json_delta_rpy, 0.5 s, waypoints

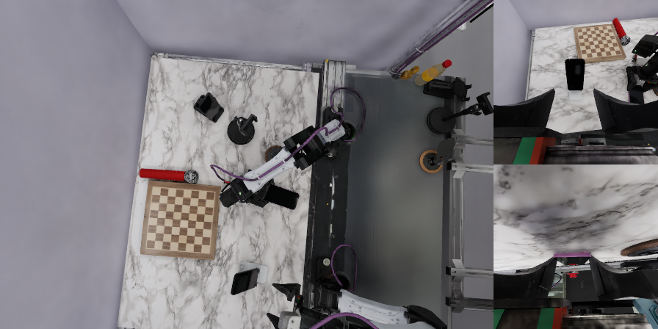R 246 -37 13, -31 5 -95, -25 -97 3, 71. L 227 288 241, 92 -10 -38, -11 -99 -1, 87. Camera 333 -54 1054, 1 -8 -100, -100 -8 0

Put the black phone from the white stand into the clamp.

{"right": {"position": {"x": 10.8, "y": -9.2, "z": 80.0}, "rotation": {"roll": -1.2, "pitch": -7.4, "yaw": -1.1}, "grip": 0.34}, "left": {"position": {"x": -0.6, "y": 0.1, "z": -0.7}, "rotation": {"roll": -0.2, "pitch": 0.6, "yaw": 0.0}}}
